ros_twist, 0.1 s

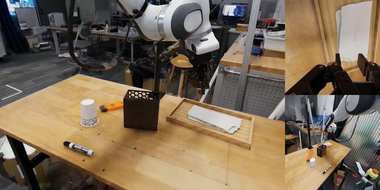R 721 -280 178, 21 -22 -95, 95 -19 26, 35. Camera 64 -370 466, 79 41 -46, 47 -88 2

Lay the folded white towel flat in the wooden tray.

finished: true
